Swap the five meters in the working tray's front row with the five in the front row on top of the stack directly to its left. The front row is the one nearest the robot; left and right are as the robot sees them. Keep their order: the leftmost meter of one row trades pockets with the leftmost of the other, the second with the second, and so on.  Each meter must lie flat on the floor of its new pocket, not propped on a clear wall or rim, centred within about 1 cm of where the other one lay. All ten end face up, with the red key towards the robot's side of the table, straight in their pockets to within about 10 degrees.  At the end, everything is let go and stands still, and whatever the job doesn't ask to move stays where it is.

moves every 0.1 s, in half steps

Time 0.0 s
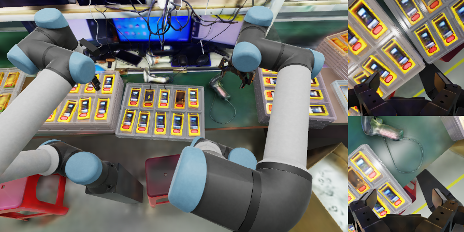C562 R561657376499600499577500436085 L411656372501600498577498436085

R493510496500496500483 L497512500500492500483
R485522493500492500483 L496526499500484500483
R464554481500482500483 L486564499502464501483
R444582470500474500490 L478600495500446503490
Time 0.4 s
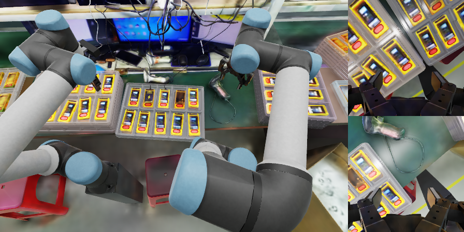C562 R559660375500600499579500438069 L411659372501600499581498442072

R420618456500462500500 L468642495500428503492
R402646446500454500500 L461674494500416503500
R390664439500446500500 L459682493500412503500
R384674434500442500500 L458682491500412503500
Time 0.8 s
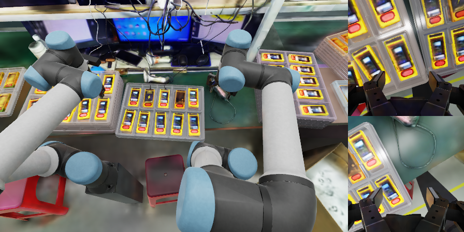C562 R548675370500600499588500453068 L407677373501600500595499470068

R379680430500440500500 L464652491500426503500
R378682429500440500500 L472620490499438502500
R385672432500444500500 L479580491499458502500
R393662436500450500500 L486550491499474502500
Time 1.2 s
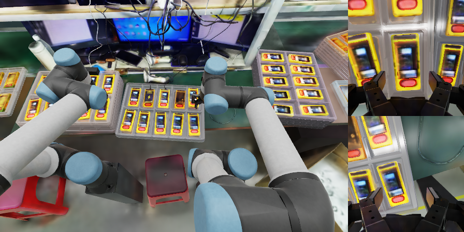C562 R534696363500600500597500476068 L404692372500600501600500497068

R415630446500460500500 L491530492499486502500
R434602457500468500500 L495518493499492502500
R458566469500478500500 L495512493
R476542478500486500500 L497510495
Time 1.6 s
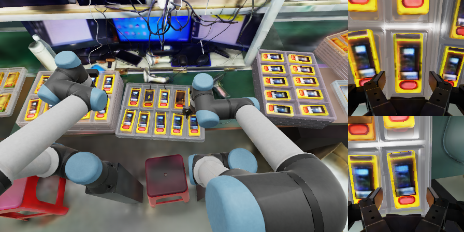C562 R525709358500600501599500490068 L403694372500600501600500501068

R489524486498492499500 L497508495
R493514489 L498506496
R496508492 L498502499
R498506493
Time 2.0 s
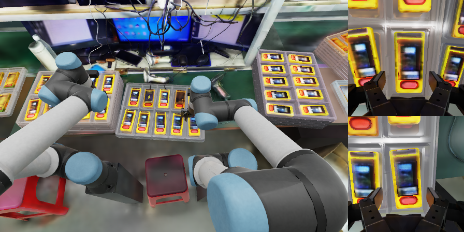C562 R524711357500600500600500492068 L403695371499600500600501502068

R499504494
R501504496
hold
hold
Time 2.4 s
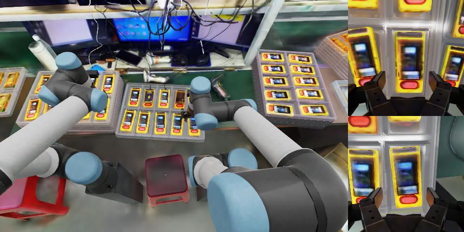C562 R524712356500600500600500493068 L403695371499600500600501502068

hold
hold
hold
R506500502499500492460 L507500501500500490460
R512502502500500482460 L513502500501502480460
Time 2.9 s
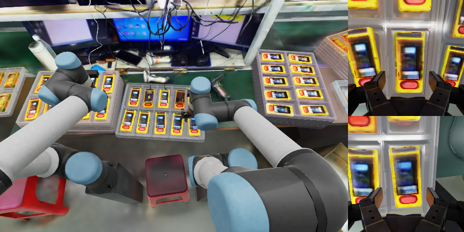C562 R524712356501600499600499493068 L403695371500600500600500502068

R524504502499498463460 L526504500502502460460
R536506503499496445490 L537506502501502442490
R546508504497494431468 L546508501501502429464
R553508505498494423483 L553510502502502422480
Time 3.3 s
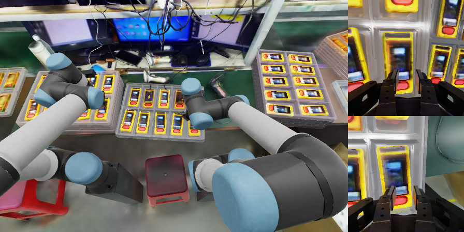C562 R529713356521598498597479494028 L407695372521598500598479501028

R552510506498494429494 L551512500501502429494
R548512508498494439494 L548514501501502439494
R536518506500496459500 L538522500501500457500
R526524506500496474500 L530528498500500474500
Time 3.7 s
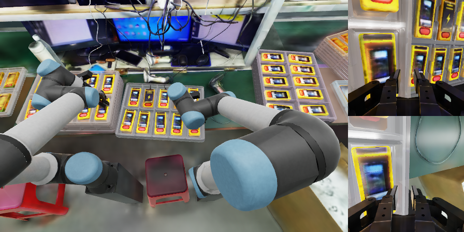C562 R535715356546589498589454496022 L413697372546589500589454500022

R519526505501498486500 L521532496500500484500
R513526503501498493500 L517532495501500493500
R510526500 L512530494
R507524501 L509528495
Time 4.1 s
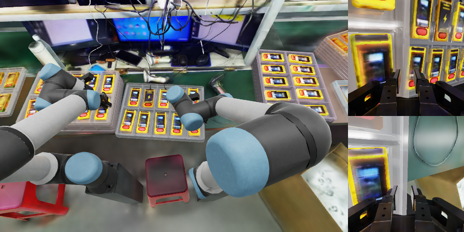C562 R537718357550587498587450496022 L415700372550587501587450500022

R506518499 L507522495
R503514500 L507518495
R497508500 L501514496
R493506502 L497510495
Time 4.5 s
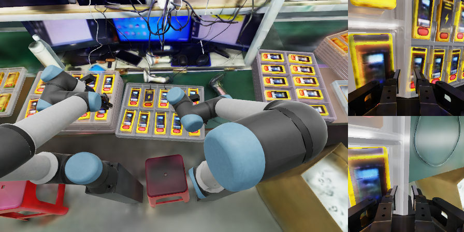C562 R537720357550587498587450497022 L415702372550587501587450500022

R487504503 L491508495
R483502502 L485506496
R483502502 L487504494
R486500501 L488504496
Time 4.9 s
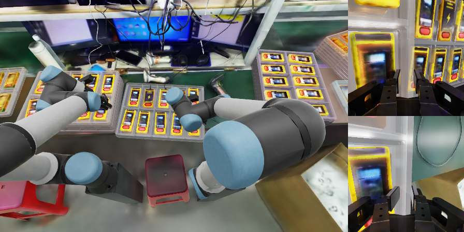C562 R536720357550586498586450497022 L414702372550587501587450500022

R489490501 L493492496
R492480501 L495482496
R487476503500500510500 L491478498498500509500
R482474503499498520500 L486476499498500519500
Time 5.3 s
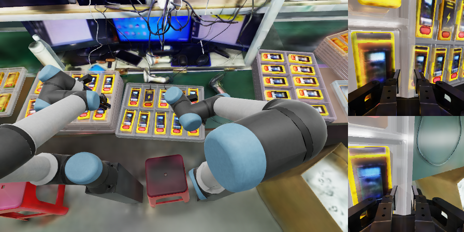C562 R535719356549587498587451497022 L413701372549587500587451500022

R471476504501496540500 L473478501498498540500
R459478506502494558500 L463480501499498556500
R451482506502494571518 L453484501500498570518
R445484507504492578518 L448486501501498578518
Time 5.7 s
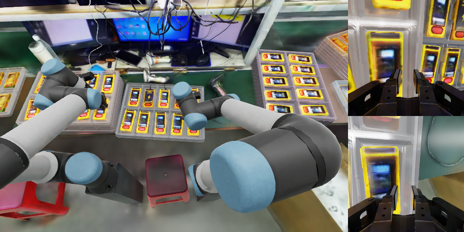C562 R531716357530595498595470498022 L409699372530595499595470501022

R448488507504494571540 L453488501502498571540
R455490507503494562540 L459490503502498561540
R468492505503496544532 L472490503501500542537
R481494505501496527528 L485494503501500527528
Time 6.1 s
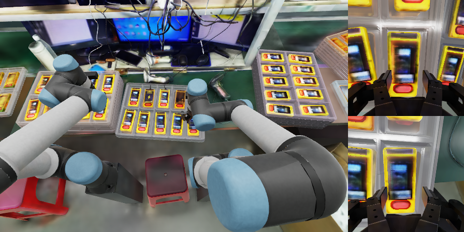C562 R525715357505600499600495500058 L403698372505600500600495502055

R489496504501498514514 L493494502501500514519
R493498502502498507505 L499496502502500507506
R496498502
hold
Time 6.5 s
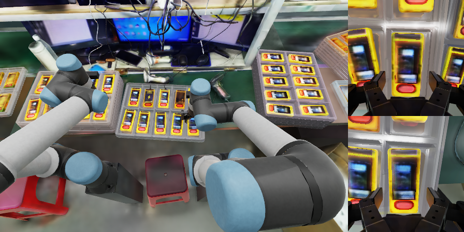C562 R524715357500600500600500501068 L403697372500600500600500502067

hold
hold
hold
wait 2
R500502500500500500495 L498504499498502499495
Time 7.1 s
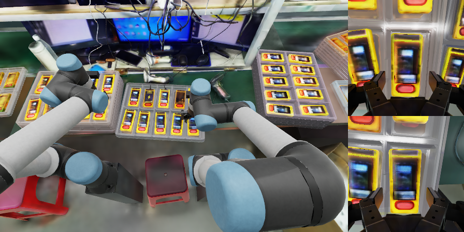C562 R524715358500600500600500501067 L403697372500600501600500502068

R500504500498500499495 L498506499498502499495
R500506500498502499495 L498508499498502499495
R500508500 L497510500
R500508500 L497510500
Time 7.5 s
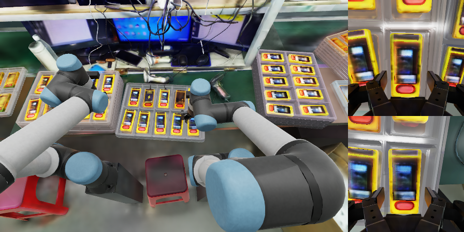C562 R524715358500600500600500501063 L403698372500600500600500501063

R499508502 L497510500499502502500
R500508500 L496510499
R500508500 L496510499
R500510500 L496510499
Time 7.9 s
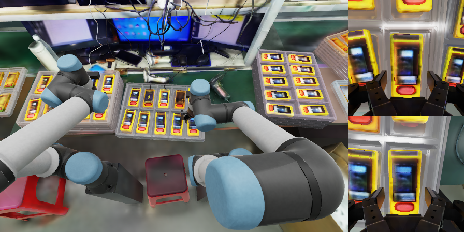C562 R524716358500600500600500500063 L403699372500600500600500500063

R500510500 L497512500
R500510500 L497512500
R500510500 L497512500500502500500
R500510500 L497510500
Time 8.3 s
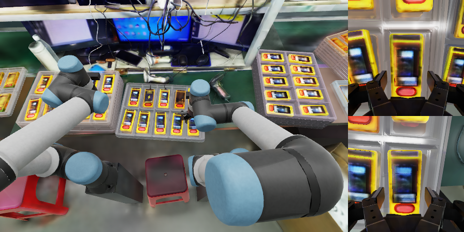C562 R524717358500600500600500500063 L403700372500600500600500499063

R500510500 L497510500
R500510500 L497510500
R500508500 L497510500
R500508500 L498510499
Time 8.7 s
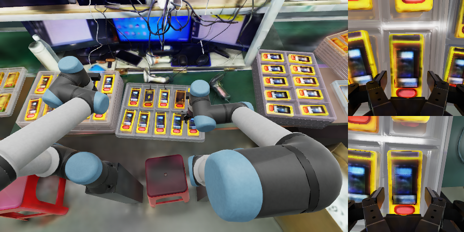C562 R524718358500600500600500500063 L403701372500600501600500499063

R500508500 L497510497
R501510498 L497510497
R500510497 L498510499
R500510497 L498510499
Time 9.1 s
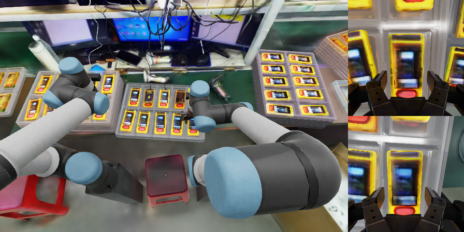C562 R524719358500600500600500500063 L403701372500600501600500499063

R501510498 L497510500
R500510500 L497510500
R500510500 L498512499
R500510500 L498512499
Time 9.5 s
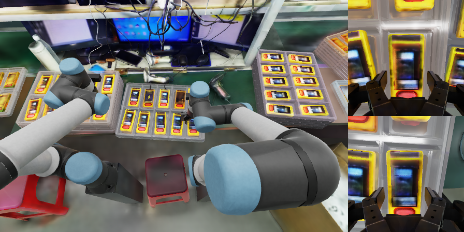C562 R524720358500600500600500500063 L403702372500600501600500499063

R501510498 L498512499
R500510497 L498510499
R500508497 L498510499
R501508498 L498510499
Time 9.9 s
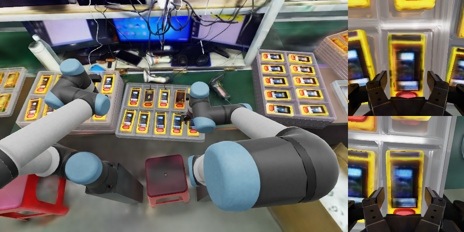C562 R524721358500600500600500500063 L403703372500600501600500499063

R500508500 L498510499
R500510500 L498510499
R500508500 L498510499
R501508498 L498508499
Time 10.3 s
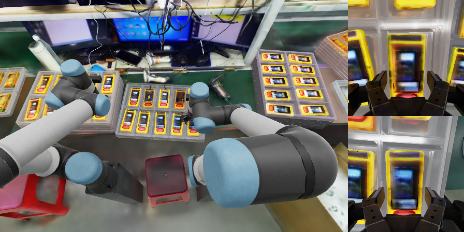C562 R524722358500600500600500500063 L403704372500600501600500499063

R501508498 L498508499
R500508497 L498508499
R501508498 L498508499
R501506498 L498508499
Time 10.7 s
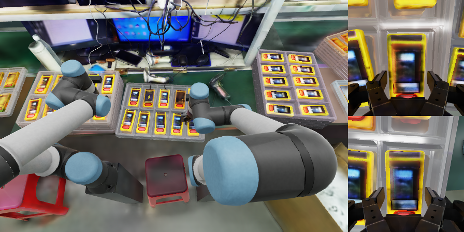C562 R524722358500600500600500500063 L403705372500600501600500499063

R500506500 L498508499
R500506500 L498508499
R500500500 L500500500
hold
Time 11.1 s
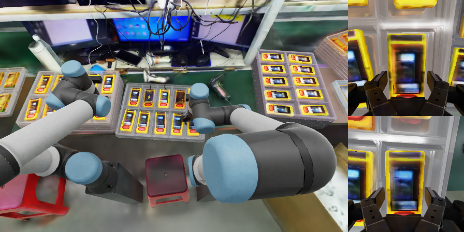C562 R524723358500600500600500500063 L403706372500600501600500499063

hold
R498496499 L499498502
R499496502
hold
hold
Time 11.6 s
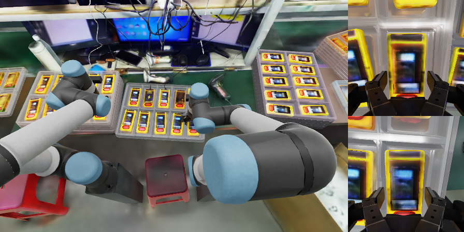C562 R524723358500600500600500500063 L403705372500600500600500499063

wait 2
R499500502
hold
R500502500
R500504500 L500500500
R502506501
R501506498500500500495 L501500498500502500495
R501508498500500500495 L501500498500502500495
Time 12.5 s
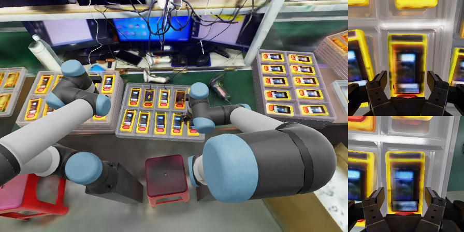C562 R524723359500600500600500500063 L403705372500600500600500499063

R503506497500500500493 L501500498500500500493
R503506497 L501500498
R504506495500500500492 L503500500500500500490
R504506495500500500492 L501498498500500500492
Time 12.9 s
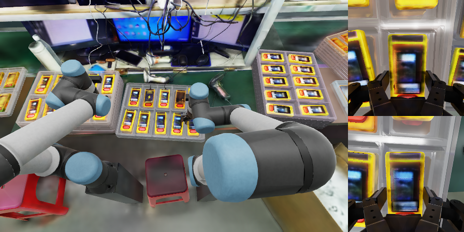C562 R524723359500600501600500500056 L402705372500600500600500499056

R502502494498500499493 L501500498500500500493
R502502494498500499493 L501500498500500500494
R502502494498500499493 L501500498500500500494
R502502494
R500500500 L500500500
hold
R500498500 L500498500
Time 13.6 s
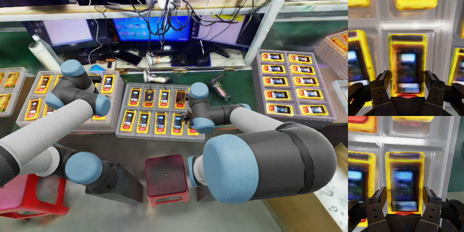C562 R524722359500600501600500500055 L402705372500600501600500499055

R501498498
hold
hold
hold
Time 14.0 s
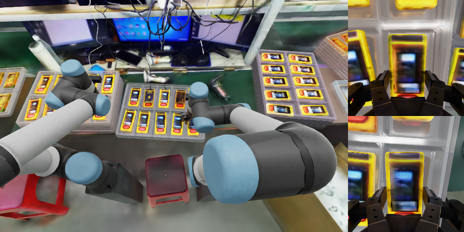C562 R524722359500600500600500500055 L402705372500600500600500499055

hold
hold
R501496498502500501489 L500496500500500500489
R500492500 L500492500
R500478500 L500478500
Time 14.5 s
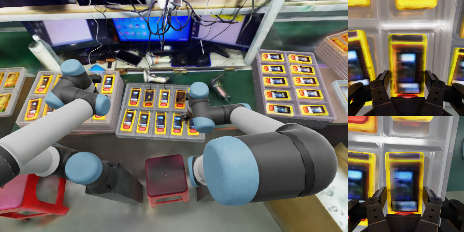C562 R524722359500600501600500500055 L402704372500600500600500499055

R500466497 L500466500
R498454499 L500452500
R500442500 L500442500
R500446500 L500444500
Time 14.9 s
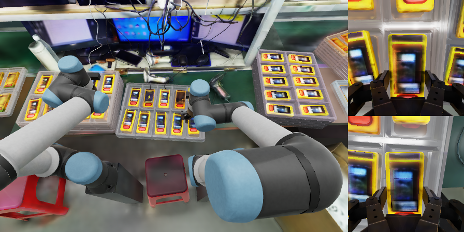C562 R524717359500600501600500500055 L402699372500600500600500499055

R500450500 L500450500
R507456504500502500490 L514462499
R515460507 L527472496
R540450520 L568480493
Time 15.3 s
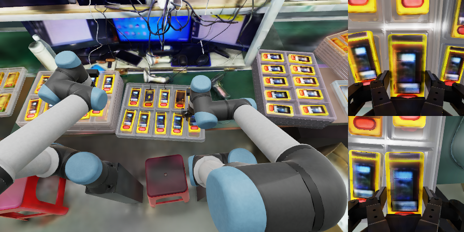C562 R525711359500600501600500500055 L404694372500600500600500499055

R564438532500504500490 L604484487500500497490
R599418547 L649488482
R623402559500506500490 L683492479499502494490
R642390567 L705502473499502494490
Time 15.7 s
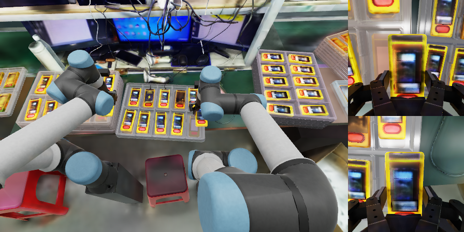C562 R535702364500600501600500498055 L419692371501600500600499499055

R652384570500506500490 L719512469499502494490
R646388568 L724522469501504493490
R637396563500506500490 L728532467499504492490
R610418548 L728540467499504492490
